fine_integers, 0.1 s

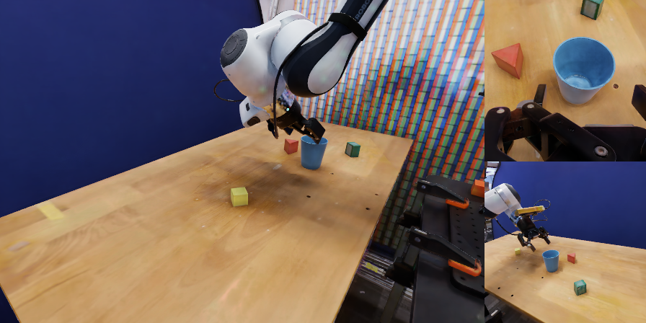R 511 -41 105, -14 -76 -64, -99 17 1, 88. Camera 242 600 330, 54 -73 -41, -79 -61 3
51082,-4148,10451,15285,-18095,7119,8840

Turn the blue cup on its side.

50494,-6712,7994,15277,-18215,7082,8840
